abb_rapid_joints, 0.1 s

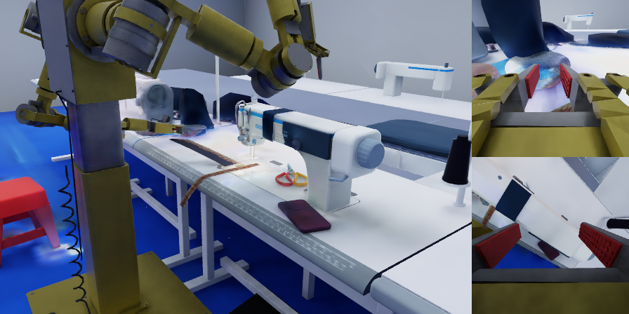R joints -29 76 -119 116 54 -143 -159, 464 -402 325, 26 -1 -97, 59 -79 16, 83. L joints -65 -87 144 -99 95 71 -93, 459 321 37, 92 30 -26, 31 -95 -1, 33. Camera -337 -1209 476, 55 77 -32, 82 -58 0
T_ROB_R: MoveAbsJ [-29.1,75.5,-118.8,116.5,53.8,-142.5,-158.5], vmax, fine, tool0;
T_ROB_R: g_MoveTo 83.0;
T_ROB_L: MoveAbsJ [-64.9,-86.6,143.9,-99.1,95.1,71.3,-93.0], vmax, fine, tool0;
T_ROB_L: g_MoveTo 32.8;

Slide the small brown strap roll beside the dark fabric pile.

T_ROB_L: MoveAbsJ [-64.7,-86.7,144.0,-99.9,94.3,71.0,-92.8], vmax, fine, tool0;
T_ROB_L: g_MoveTo 33.0;
